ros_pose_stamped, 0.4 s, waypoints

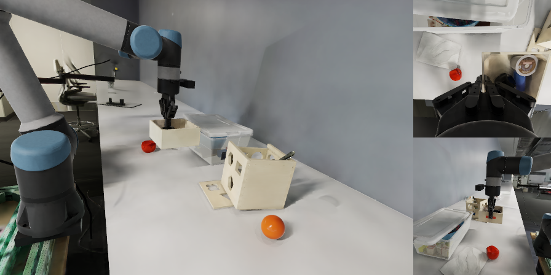R 350 122 152, -1 0 -100, 6 -100 0, 5. Camera 125 -628 356, 44 85 -30, 90 -44 8
pose: {position: {x: 0.3504, y: 0.1223, z: 0.1519}, orientation: {x: -1.000, y: -0.028, z: 0.006, w: 0.002}}
gripper: {position: 0.0050}

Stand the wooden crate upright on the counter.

pose: {position: {x: 0.3355, y: 0.1050, z: 0.0649}, orientation: {x: -1.000, y: -0.027, z: 0.003, w: 0.000}}
gripper: {position: 0.0002}
